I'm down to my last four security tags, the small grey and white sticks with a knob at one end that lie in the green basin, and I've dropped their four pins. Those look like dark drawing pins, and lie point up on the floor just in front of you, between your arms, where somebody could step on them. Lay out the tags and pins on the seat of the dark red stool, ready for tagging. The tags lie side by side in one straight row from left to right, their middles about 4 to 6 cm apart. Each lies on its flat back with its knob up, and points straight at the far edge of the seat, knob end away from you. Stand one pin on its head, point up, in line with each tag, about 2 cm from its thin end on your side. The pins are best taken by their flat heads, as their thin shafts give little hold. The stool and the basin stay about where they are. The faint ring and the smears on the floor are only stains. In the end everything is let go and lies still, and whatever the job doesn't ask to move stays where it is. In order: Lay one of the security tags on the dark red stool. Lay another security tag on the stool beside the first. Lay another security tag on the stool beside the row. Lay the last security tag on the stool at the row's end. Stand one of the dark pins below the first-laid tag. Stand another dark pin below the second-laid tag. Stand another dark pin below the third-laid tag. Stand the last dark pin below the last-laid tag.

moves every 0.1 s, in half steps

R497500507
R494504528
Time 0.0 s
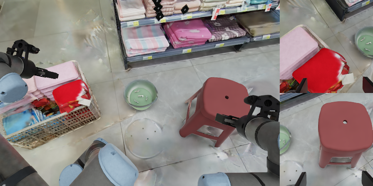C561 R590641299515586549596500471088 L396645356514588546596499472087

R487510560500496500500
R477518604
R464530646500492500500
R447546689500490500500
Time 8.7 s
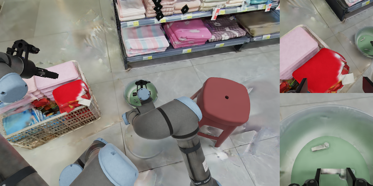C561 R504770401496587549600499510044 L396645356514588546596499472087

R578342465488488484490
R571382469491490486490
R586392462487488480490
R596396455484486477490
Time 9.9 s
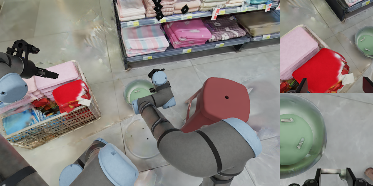C561 R539731386514593533592475530044 L396645356514588546596499472087

R600404454484484477490
R602400454482484477490
R613390449480482476490
R622380443478480474490
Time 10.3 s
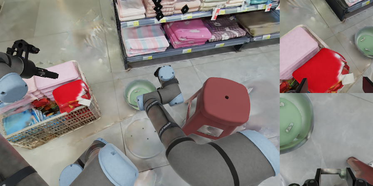C561 R551719380521594527587469539044 L396645356514588546596499472087

R596404455481486480490
R598402455481484480490
R602400452479484480490
R613390449479482478490
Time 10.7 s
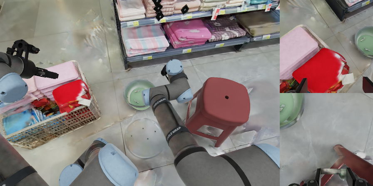C561 R564708374528594520581466548044 L396645356514588546596499472087

R622380443476480475490
R596404455481484480490
R600402454481484480490
R602398452479484480490
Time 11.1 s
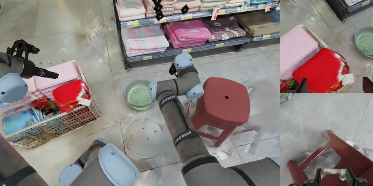C561 R576696368535593514574463557044 L396645356514588546596499472087

R613390447479482478490
R622380443476482477490
R596406453481486482490
R599404450479486482490
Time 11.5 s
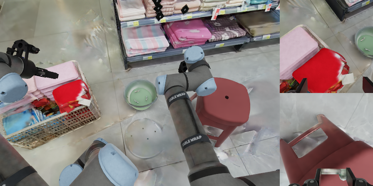C561 R590683362542590508566463565044 L396645356514588546596499472087

R603402447479486482490
R614392441478486483490
R619386436475484481490
R622384433475484481490
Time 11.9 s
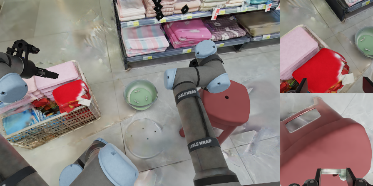C561 R602672356548587503560465572044 L396645356514588546596499472087

R609394438476486483490
R598406445478488485490
R569432460485490489490
R545454473490494492490
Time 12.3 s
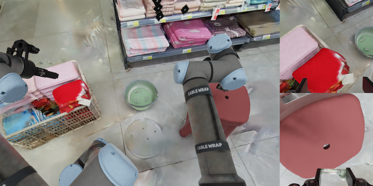C561 R614661349554584497554468578044 L396645356514588546596499472087

R525472486495496495490
R513484493
R505488497
R503492497
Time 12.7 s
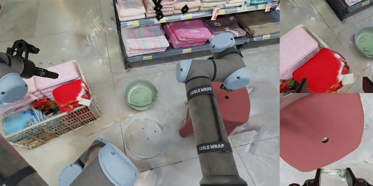C561 R616659348555583496552469580044 L396645356514588546596499472087

R501494498
R500496500
hold
hold
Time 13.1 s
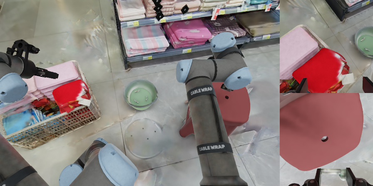C561 R617658348556583497552469580044 L396645356514588546596499472087

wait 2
R532538488486494491490
R600614454449478473490
R663682415412462455490
R650668420419466459490
R640656414418466464490
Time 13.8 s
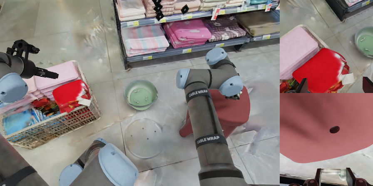C561 R631674341568572484539484591044 L396645356514588546596499472087

R594604437443476476490
R558566458462486486490
R533538474478492493490
R515520486489496496490
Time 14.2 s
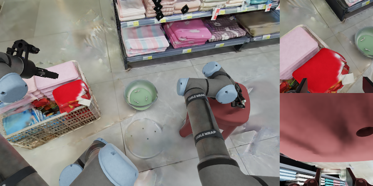C561 R640683335574562476531499595044 L396645356514588546596499472087

R509512494494498499490
R503508497
R501506498
hold
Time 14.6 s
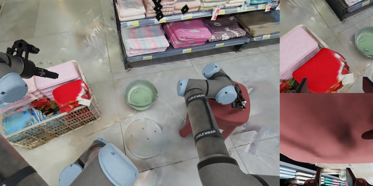C561 R641685335575562476530501595044 L396645356514588546596499472087

hold
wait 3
R499506502
R500512502
R500518502
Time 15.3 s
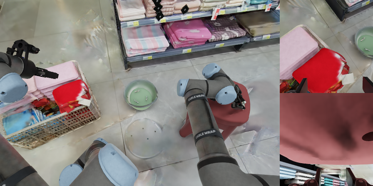C561 R640685335575562475530501595044 L396645356514588546596499472087

R500524500
R500520500
R500514500
R500508500500500498515
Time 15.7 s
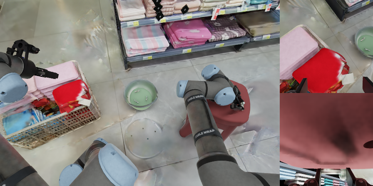C561 R640688335575562475530501595044 L396645356514588546596499472087

R500504500500500498515
R500500500500500498515
R500498500500500500515
R498478500500500500515
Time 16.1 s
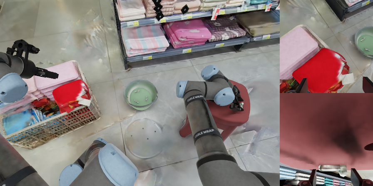C561 R641688335575561475531501595059 L396645356514588546596499472087

R498460500
R480438511502498510500
R460420522506496519500
R436412533510494535500
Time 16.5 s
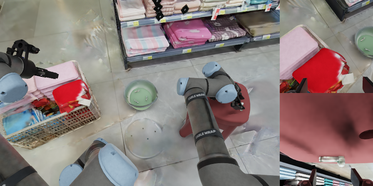C561 R639683336573564476530501595059 L396645356514588546596499472087

R417410542511492547500
R406410548513490557500
R399410552514490562500
R395408553515488564500
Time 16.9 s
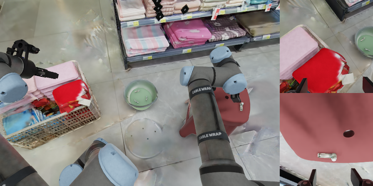C561 R628673341558579482526503596059 L396645356514588546596499472087

R393408553515488566500
R395408553515488564500
R397410553515488564500
R408422546513490557500
